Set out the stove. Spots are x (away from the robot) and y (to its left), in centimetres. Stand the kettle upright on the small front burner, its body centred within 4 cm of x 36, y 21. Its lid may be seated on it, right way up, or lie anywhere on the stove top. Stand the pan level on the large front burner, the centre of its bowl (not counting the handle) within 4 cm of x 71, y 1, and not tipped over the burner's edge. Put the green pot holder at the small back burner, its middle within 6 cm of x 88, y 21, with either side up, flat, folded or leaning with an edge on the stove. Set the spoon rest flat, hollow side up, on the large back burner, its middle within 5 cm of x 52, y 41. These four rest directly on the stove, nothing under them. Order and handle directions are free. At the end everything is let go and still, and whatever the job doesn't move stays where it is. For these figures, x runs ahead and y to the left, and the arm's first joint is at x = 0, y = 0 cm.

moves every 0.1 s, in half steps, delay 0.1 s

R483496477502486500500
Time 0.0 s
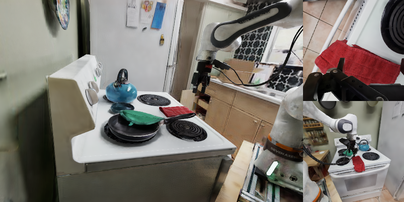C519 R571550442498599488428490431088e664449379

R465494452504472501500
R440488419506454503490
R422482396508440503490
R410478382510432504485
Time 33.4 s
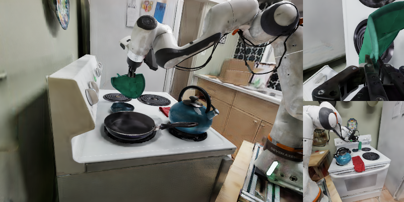C519 R474539462474565571517576437010e606468411

R420484667518468503490
R413482670518468503491
R411482672518468503491
R408482676518468503491
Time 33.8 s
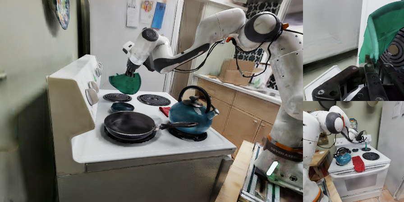C519 R466542487462561569525579444010e603476421

R406482677520468503491
R417494647520470503491
R428508616520474503491
R454520543518482503491
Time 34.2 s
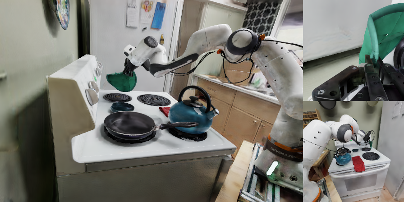C519 R458546509452558565532581451010e599488431

R476522486516488503491
R493520442514494502491
R511518423512498502491
R523518421509502497491
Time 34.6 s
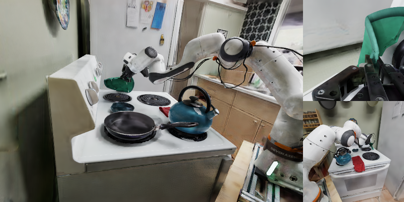C519 R455556504447556564533583455010e596493433

R536514427507502495491
R543510436503504492491
R544510444501504492491
R543514450502504490491
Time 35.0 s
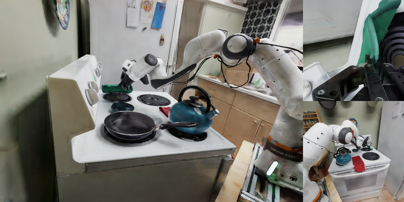C519 R458565492448559561535580452010e596490430

R540516452502504490491
R538518454500504490491
R536518453500504490491
R529500472503506492491
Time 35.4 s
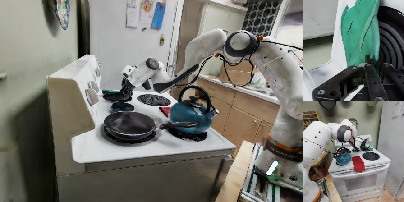C519 R462574483450565557539576449010e597487428

R520482489505506495491
R514464502509506497491
R511456508511506498491
R509456510511506498491
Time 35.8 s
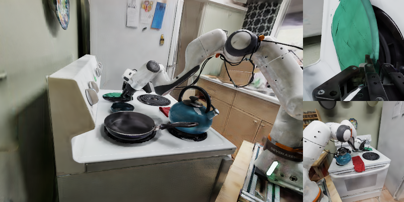C519 R463577481451566556540575447010e597486427

R509458510511506498491
R507462507508504499491
R505474505506504499491
R504488503
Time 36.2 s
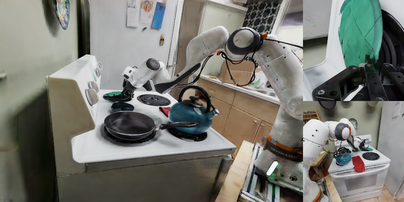C519 R464572482452564560540577449010e598484425

hold
R500508500
R498510500
R496506501
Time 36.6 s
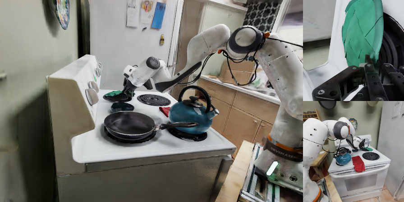C519 R465572482453564561540577449010e598483424

R494504501
R494502501
R494502501
R494502501
R494502501
R494502501
R494502501
R494502501
R494502501
R494500501
R494500501
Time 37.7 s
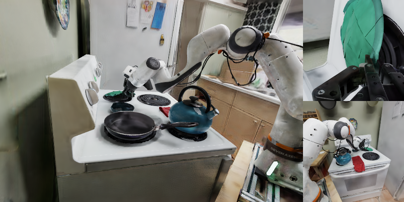C519 R465572482453564561540577449010e598483425

R494498499
R494500499
R496500497
R496500497
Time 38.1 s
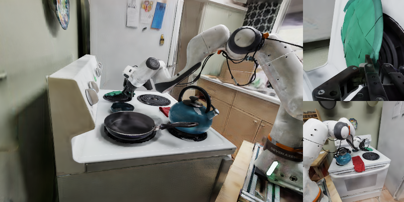C519 R464572482453564561539577449009e598484425

hold
hold
hold
hold
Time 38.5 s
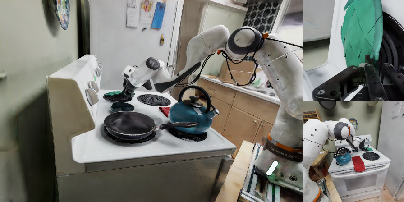C519 R464572482453564560539577449009e597484425

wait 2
R502500500500498500525
R502500500500498500525
R502500500500498498524
R504500503500500498514
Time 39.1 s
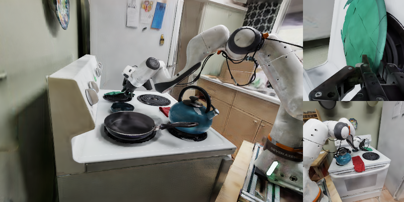C519 R464572482452564560539577449029e597484425

R504500503500500498505
hold
hold
hold
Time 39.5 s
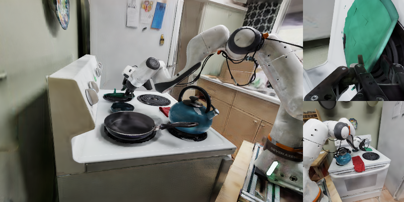C519 R464572482453564560540577449034e598484425

hold
hold
hold
hold
R520482477
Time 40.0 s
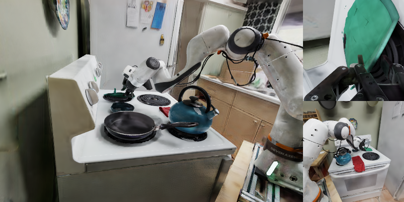C519 R464572482452564560540577450034e598483425

R538464454
R559446426
R576432405
R589426379495504495500
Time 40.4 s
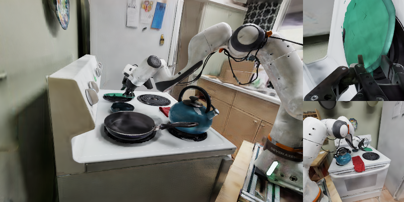C519 R465568474451565558541576450034e601478422

R596428358491506490500
R601430342490506486500
R602432336490506484500
R602438334491504482500
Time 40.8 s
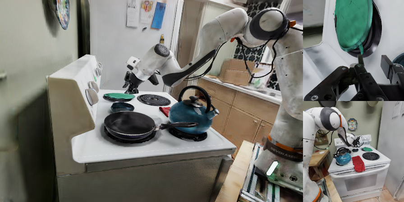C519 R473558451453571553544571444034e609467412

R600442336493504483500
R599450340493504483500
R597458342490504484500
R597470342490504484500
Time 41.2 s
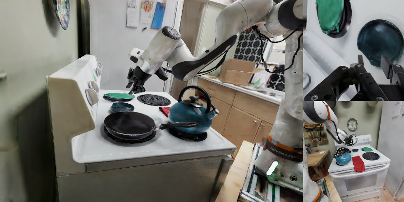C519 R482551424459578547549562439034e618458401

R595478343490504486500
R594488345490504486500
R592496347490504486500
R590504348492504489500
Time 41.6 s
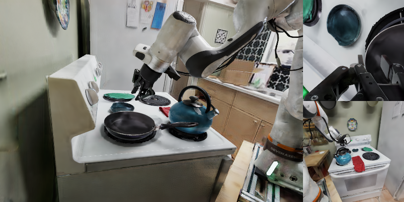C519 R493551397465585540554553435034e625454392

R588510348492504489500
R585514354489504490500
R580516357489506490500
R561532399493508495500
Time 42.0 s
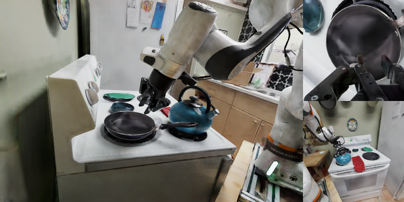C519 R504554371471590533560544433034e628453387

R545548438496508497500
R526540478498508500500
R511526498500508500500
R499508504499506504500
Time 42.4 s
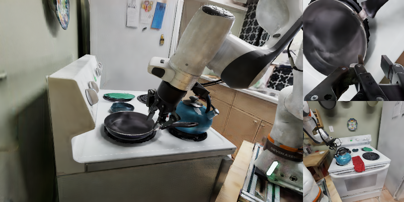C519 R510561363474591531561540431034e628453385

R495498505501506506500
R493494505501506506500
R493492505501506506500
R493494505501504506500
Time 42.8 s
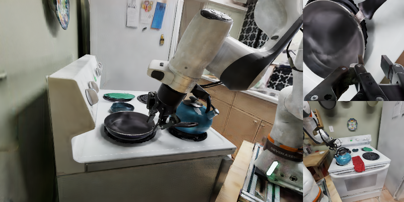C519 R510561363474591532559541430034e627453385

R495494503
R496494501
R498496500
R500496500
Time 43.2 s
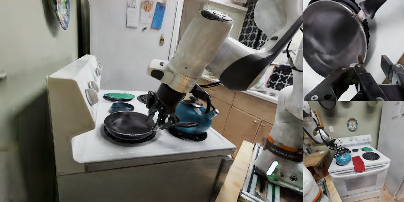C519 R510561363473591532558542430034e627453385

R502496502
R502496502
hold
hold
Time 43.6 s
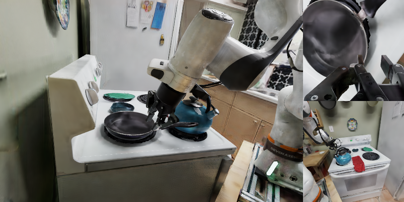C519 R509560363473591532557542430034e627453385

hold
hold
R504502501
R504502501
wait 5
R489522506
R480546513
R471566518
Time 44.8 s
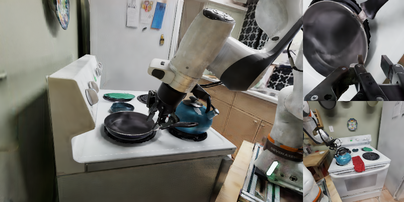C519 R509561364472590533558543431034e626453386

R465582519498502498500
R466582513
R466576509
R465560502
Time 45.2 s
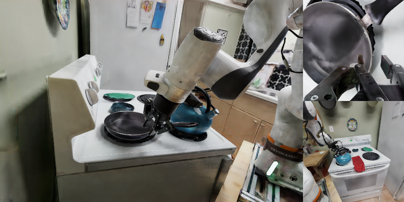C519 R508572369473590534558543431034e621455389

R465546500
R468530497
R473518494
R475510492
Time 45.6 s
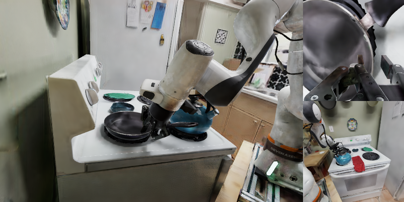C519 R506576370474591533559542431034e617457391

R477508490
R479508493498504502466
R481508493498504502466
R483510495498502500469
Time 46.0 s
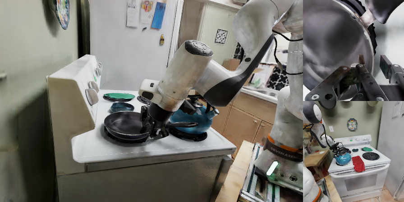C519 R505576369473591533558542430021e616458391

R488508498500502500479
R494504499500502500489
R500504500500502498495
R504504501500500498495
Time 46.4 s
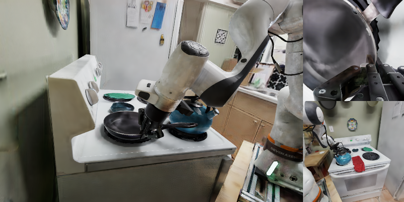C519 R503577369472591532557542430006e614459391

R506504501500500498495
R506504501
R506504501
R506504501
R506504501
R506504501
R506504501
R506504501
R506504501
R506504501
R506504501
R506504501
R506504501
R504474501500502498495
R500446500500504498495
R493416515500516498495
R483388532502526500495
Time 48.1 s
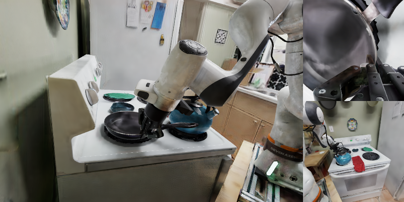C519 R503576369475591532556541428006e614459391

R468368570504544503495
R457358600505558505495
R458380635505568507495
R460408660503570507495
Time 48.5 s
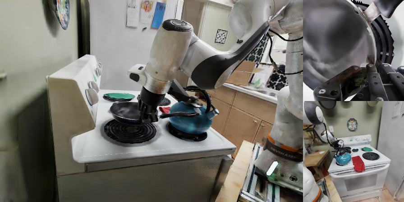C519 R500563381487591539535541416006e614459392

R466440671501570506495
R468460673499568506495
R472470672497568506495
R475472668497570506495
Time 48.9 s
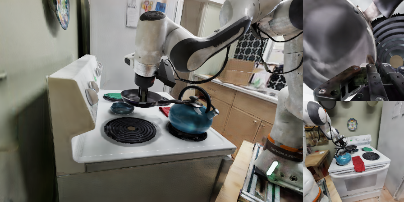C519 R497559408501590543504543410006e610462397

R481472667497564506495
R487474666499556506495
R495478667499546506495
R505480667499536504495
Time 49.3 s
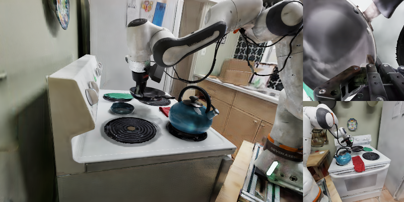C519 R497561434513590542477544413006e604467404

R515482667499530504495
R522484666499528504495
R524486662497524506495
R524486660497522506495
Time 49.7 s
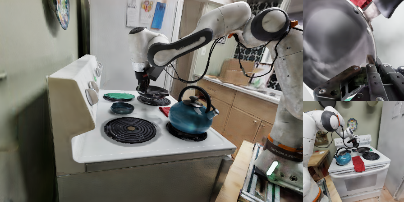C519 R502564459520590539463544419006e602471411

R516498636497516506495
R508510613497510506495
R498528577499504508495
R489540553499500508495
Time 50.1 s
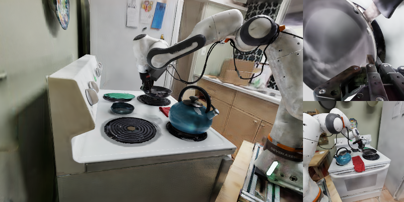C519 R507570478524590537455544422006e601476417

R484532534499498508495
R486518526501498506495
R484502522503498509495
R487502518503498509495
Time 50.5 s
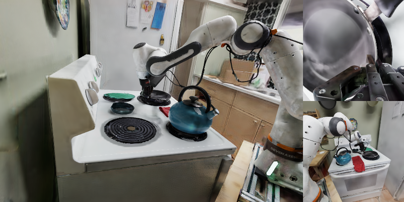C519 R507577480524590536455543422006e599479420

R487502518503498509495
R487502518503498509495
R487502518503498509495
R487502518503498509495
R487502518503498509495
R487502518503498509495
R487502518503498509495
R487502518501498508495
R487502518501498508519
R487502518501498508519
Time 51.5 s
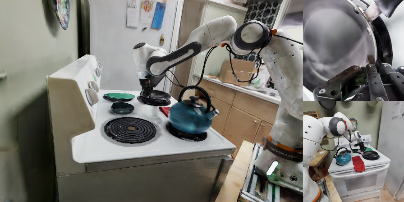C519 R507577480524590536455543422006e599479420

R487502518501498508518
R491496515501498504507
R496488510
R497484504
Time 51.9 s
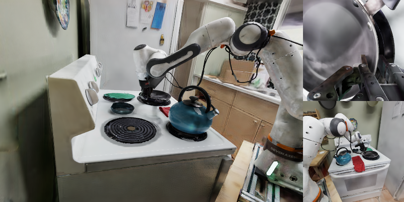C519 R506579482522591536455542421024e599480421

R498486500
R500488498
R503490496
R503492494
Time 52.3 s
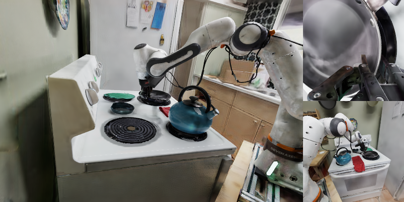C519 R505578483521591537454542422024e599479421

R503496494
R499472484
R494448475
R484426461496500501500
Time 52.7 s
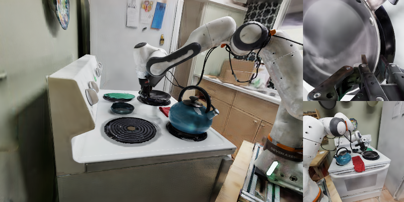C519 R504576481520591537455542421024e599478420

R474414451489500502500
R465426442469498513504
R459442441452496521500
R457460442439496526508
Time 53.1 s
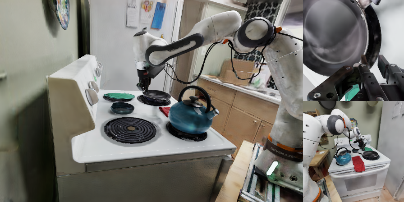C519 R498563473514595528455532417028e601476419

R453468450432494529500
R450478449430494531506
R444484448430492533500
R435504441439494528500
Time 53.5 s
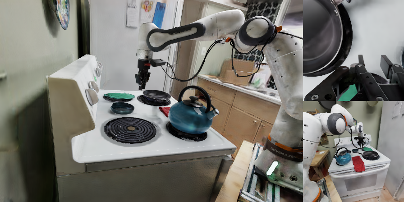C519 R493557465498600497456496410035e604476423

R429522438447494526500
R433544440463498516500
R438556445476500510500
R451546466487502506500
